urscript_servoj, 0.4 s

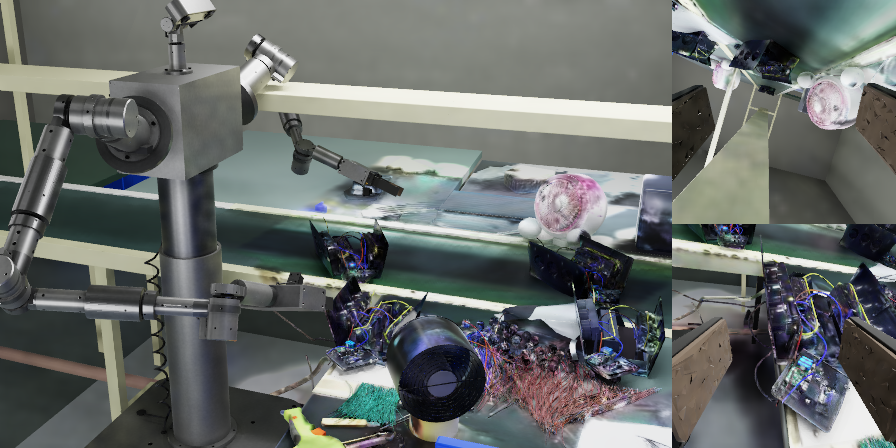R joints 93 -65 -95 -95 109 58 -91, 394 -251 146, 23 86 -45, 97 -14 22, 58. L joints 119 63 -52 -124 69 49 54, 372 439 182, 94 0 -35, -11 95 -30, 78. Camera 934 -1616 857, -32 88 -34, 94 34 0
servoj([1.6210, -1.1314, -1.6660, -1.6507, 1.9004, 1.0122, -1.5851]) # right
rq_move(65) # right
servoj([2.0844, 1.0923, -0.9091, -2.1591, 1.2128, 0.8629, 0.9425]) # left
rq_move(0) # left

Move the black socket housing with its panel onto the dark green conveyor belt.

servoj([1.8161, -1.1328, -1.8146, -1.6300, 1.6824, 1.0376, -1.4174]) # right
rq_move(138) # right
